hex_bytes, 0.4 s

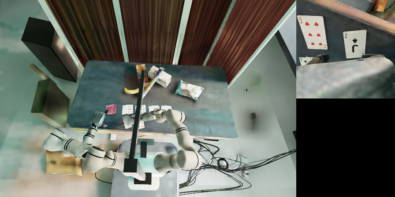R -172 1277 475, -2 99 16, -97 2 -26, 69, tips -24 82 139, -31 140 144, -31 81 87, -46 85 74, -65 86 72. L -327 1168 451, 45 85 28, 21 -41 89, 100, tips 8 67 148, 18 157 145, 23 83 92, 38 90 76, 56 92 67. Camera 1329, -1 88 47, 100 2 0

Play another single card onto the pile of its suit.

8088B08157EC81D7E13BB800800800800800800800800800800800800800800800800800800800800800000800800800800800800800800800800800800800800800
